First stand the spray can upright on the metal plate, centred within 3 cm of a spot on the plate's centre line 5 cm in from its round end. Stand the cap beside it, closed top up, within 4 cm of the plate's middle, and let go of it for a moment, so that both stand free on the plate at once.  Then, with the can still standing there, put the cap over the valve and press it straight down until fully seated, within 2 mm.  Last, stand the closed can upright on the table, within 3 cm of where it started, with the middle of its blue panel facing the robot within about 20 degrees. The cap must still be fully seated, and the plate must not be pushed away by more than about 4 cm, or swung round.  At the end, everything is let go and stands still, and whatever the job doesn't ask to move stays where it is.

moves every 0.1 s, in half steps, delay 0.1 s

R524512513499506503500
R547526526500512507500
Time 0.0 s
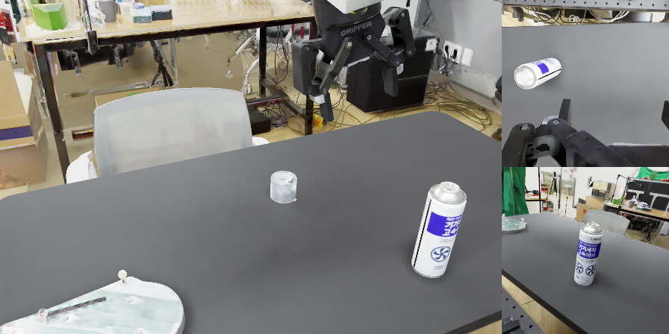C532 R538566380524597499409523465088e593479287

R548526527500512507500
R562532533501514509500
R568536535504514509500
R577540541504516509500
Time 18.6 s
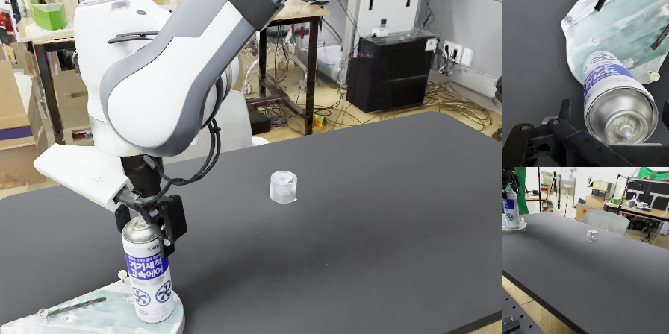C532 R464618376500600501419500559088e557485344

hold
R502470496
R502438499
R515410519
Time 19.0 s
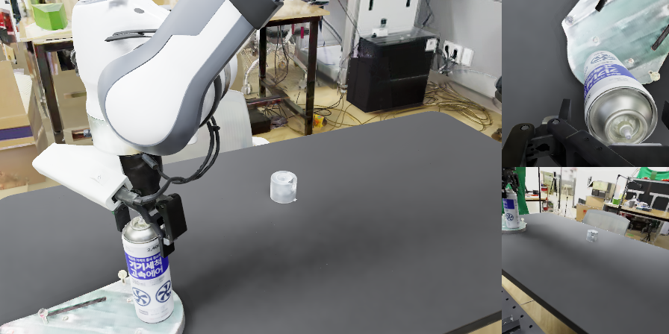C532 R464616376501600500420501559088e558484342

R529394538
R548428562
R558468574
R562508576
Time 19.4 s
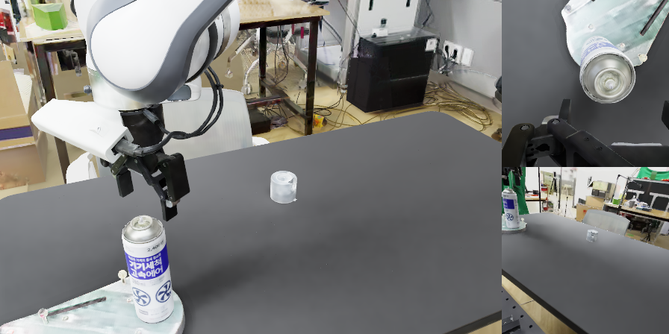C532 R468603383501600502420500560088e562481338

R549524554
R548534552
R545536554496498505500
R548540566496498505500
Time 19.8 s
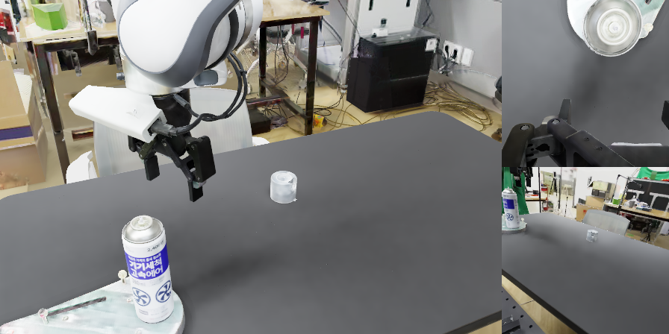C532 R476605392503600501420502560088e564481339

R536536555497498507500
R535538558497498507500
R538540562497496507500
R544544571499496506500
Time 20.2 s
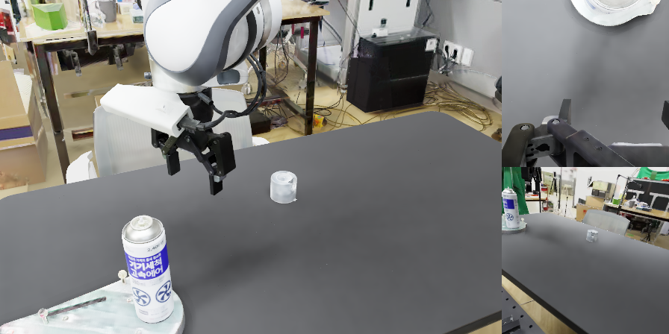C532 R482608400503600501420502560088e565482342

R535538558499496506500
R536540563
R538540566
R543542577
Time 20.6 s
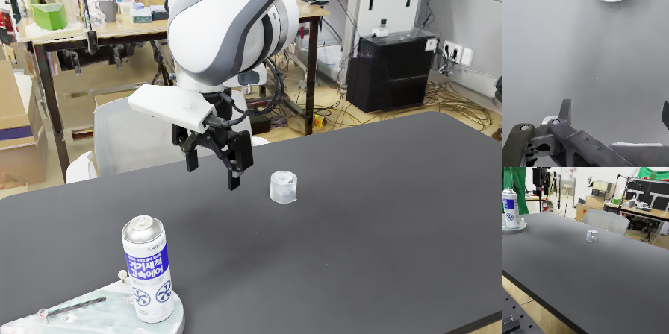C532 R489612409502600500420502561088e566483346

R532536563
R532538568
R531540573
R538544583
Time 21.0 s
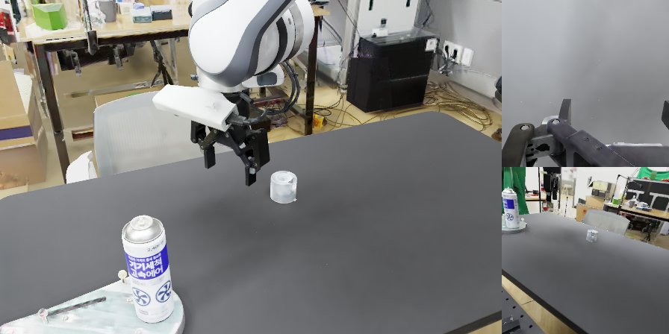C532 R495615417502600500420502561088e567485350

R529538570
R533542572
R534542574
R541544584
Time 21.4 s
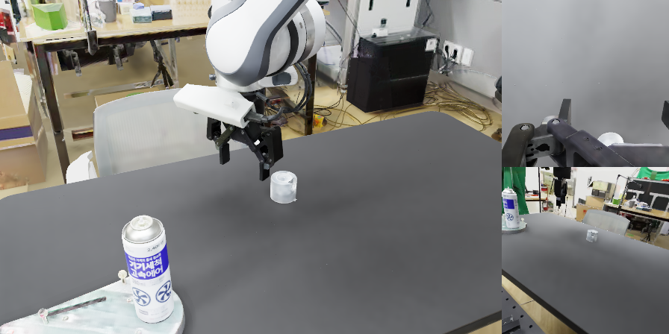C532 R501618426502600500420502561088e568487355

R531538569
R533542572
R535544575
R541546584
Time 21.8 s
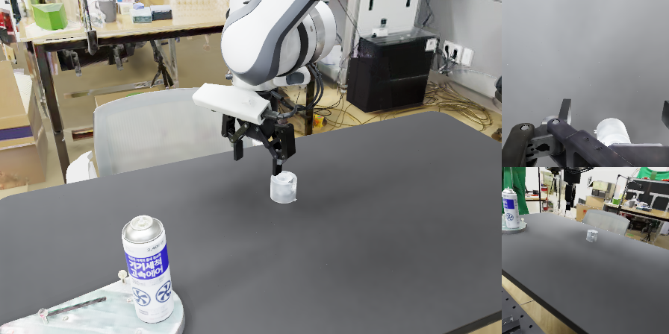C532 R507621435502600500420502561088e569490360

R531542569
R533544572
R535546575
R538546580
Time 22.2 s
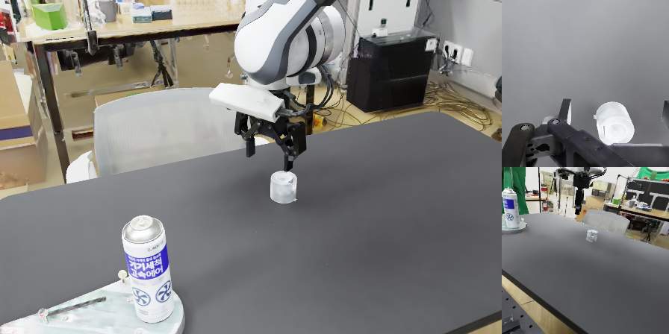C532 R513625444502600500420502561088e570493365

R530540564
R527540557
R522538550
R523536547
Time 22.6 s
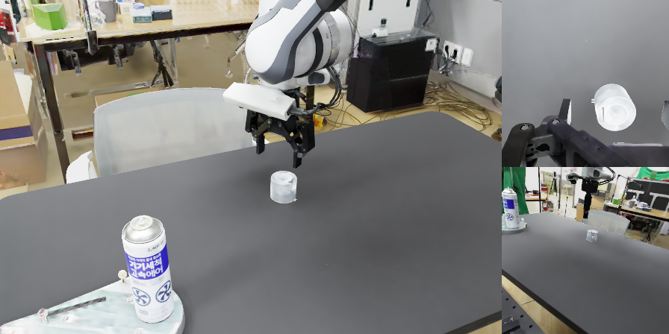C532 R517628452501600500420501561088e571496369

R523534545
R521530537
R517530532
R517528527
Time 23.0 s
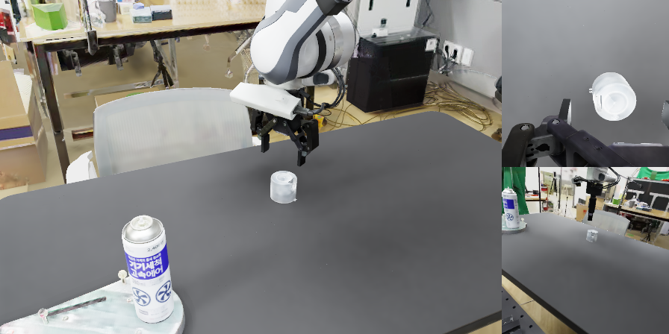C532 R520629457500600500420500561088e572499372

R515528526
R518528526
R520528525
R519526524
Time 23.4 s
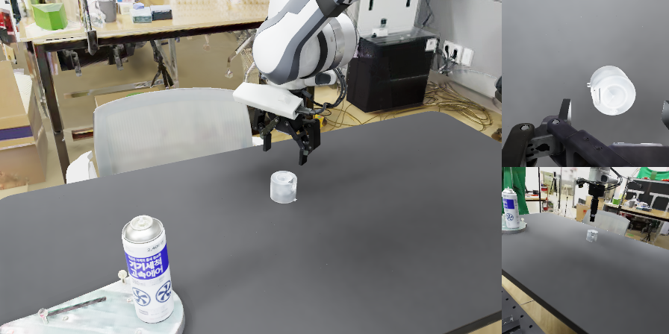C532 R521630459500600501420500561088e572500373

R515526519
R512524514
R511522509
R510522508
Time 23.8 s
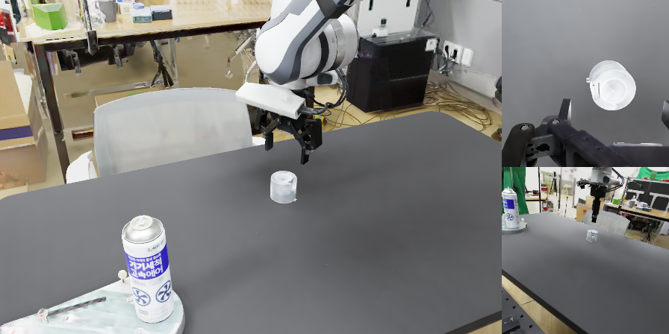C532 R522631461500600501420500561088e572501374

R510520508
R509518506
R506514505
R502508503
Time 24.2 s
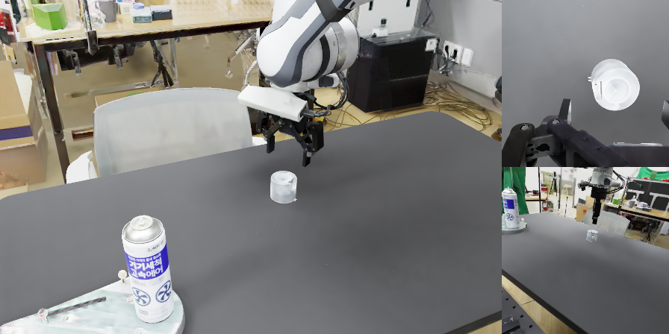C532 R523633461500600500419500559088e572502375

hold
hold
R497496499
R497496499
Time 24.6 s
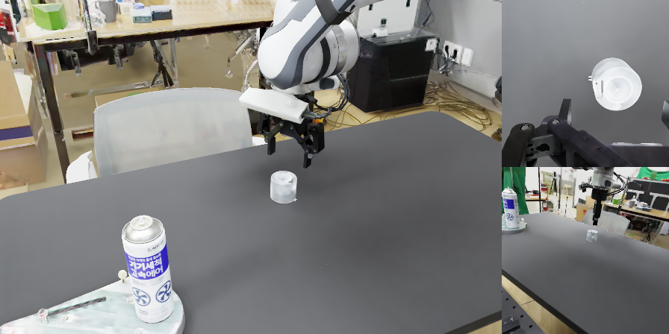C532 R523633462500600500419500559088e572503376

R498496497
R498498497
R498498497
R498498497
R498498497
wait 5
R500502500500516500500
R498508501500532500500
R497512502500544500500
R495518503500550500500
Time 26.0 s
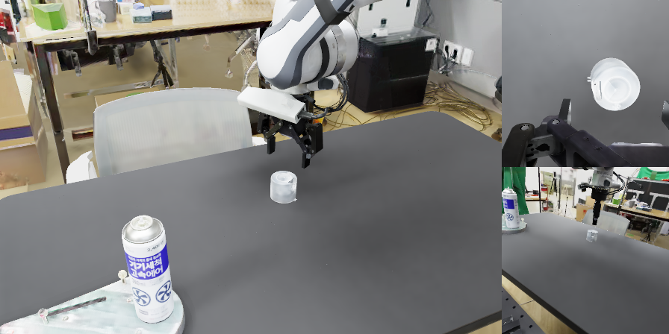C532 R523634462501600500425500566088e572503376

R493520505500554500500
R492524506498556501500
R492526506499556503500
R491528508499556503500
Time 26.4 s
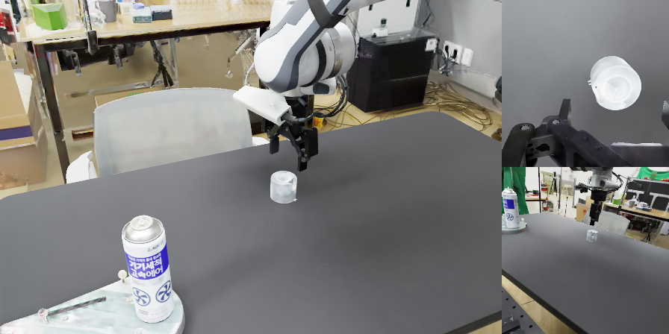C532 R522635462501600501444500583088e569503375

R490530510499556503500
R490530510498556501500
R490532510498550501500
R489534512499544503500
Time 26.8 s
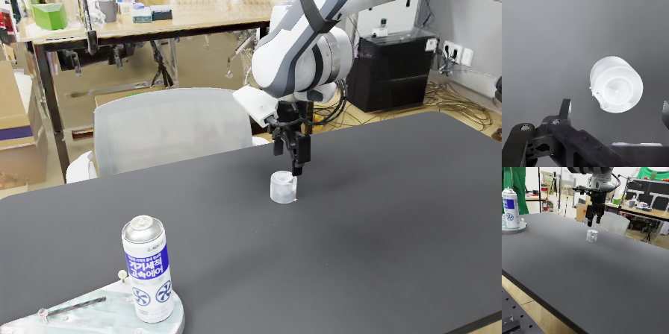C532 R522637462502600500467500594088e567504376

R489546515499532503500
R490552514499520503500
R490556514498512501500
R489552512498508501500
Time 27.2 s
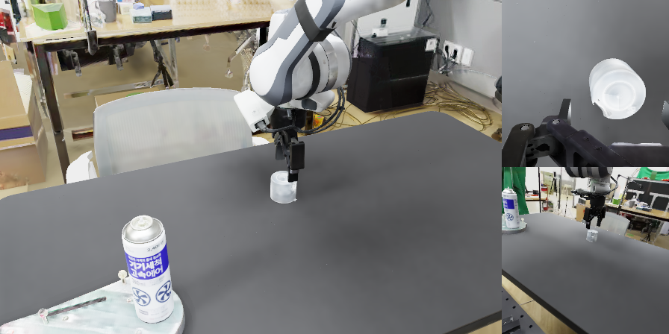C532 R522642462501600501477500597088e565506377

R489544512498508501500
R490538514499506503500
R492534513499506503500
R494534512499506503500
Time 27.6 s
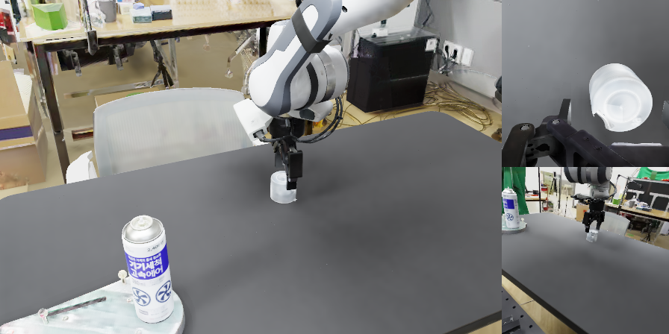C532 R522646462501600501477500597088e564509378

R492534510498506501500
R492532510498506501500
R492526510
R492522510
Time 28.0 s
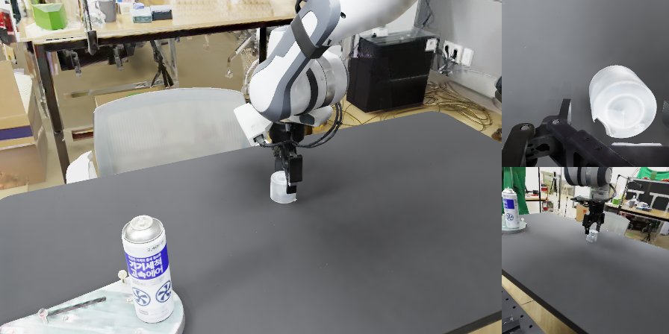C532 R522649462501600500478500597088e564511379

R492518510
R492516510
R494514509
R493514507
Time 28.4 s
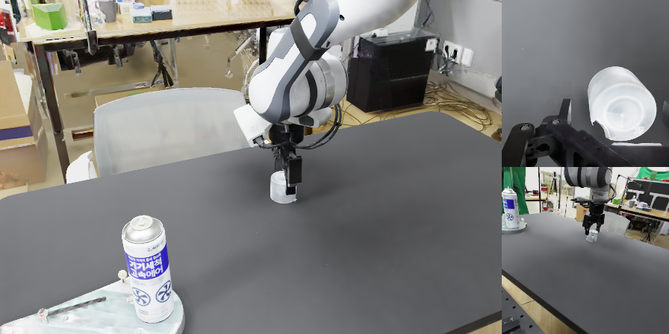C532 R521649463501600500479500598088e563512380

R496510505
R498506504
hold
hold
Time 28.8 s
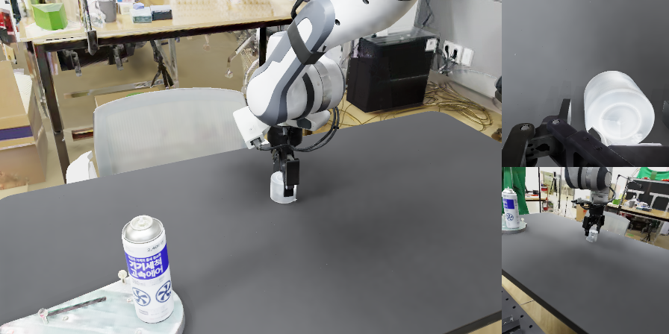C532 R521651464501600500480500598088e563513381

R501496497
R502496496
R502498496
R502498496
R502498496
R502498496
R502498496
R502498496
R502498496500500500460
R502498496500500500460
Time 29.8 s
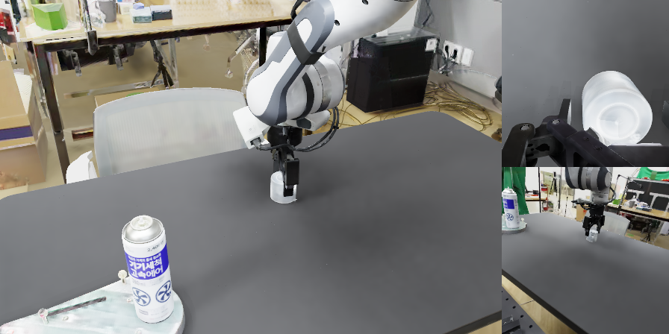C532 R521651464501600500480500598086e563513381

R502498496500500500460
R502498496500500500460
R502498496500500500460
R502498496500500500460
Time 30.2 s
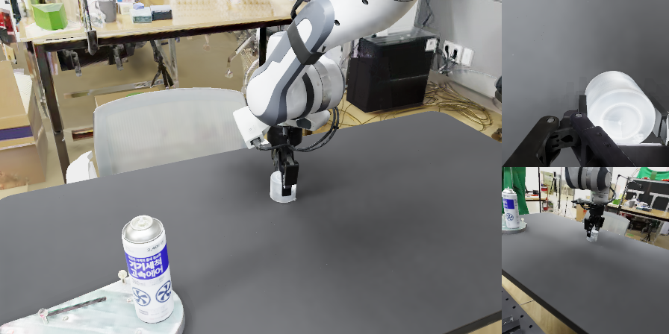C532 R521651464501600500480500598058e563513381

R502498496500500500460
R502498496500500500460
R502498496
hold
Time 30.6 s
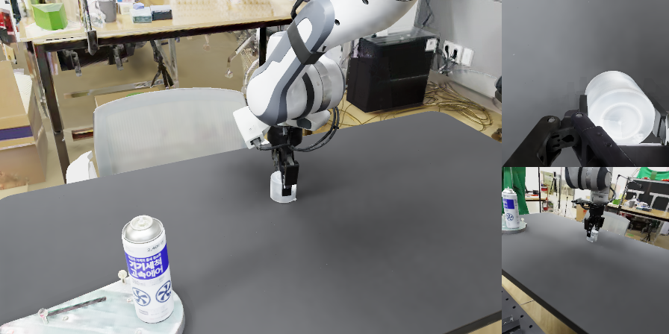C532 R521651463501600500480500598058e563513381

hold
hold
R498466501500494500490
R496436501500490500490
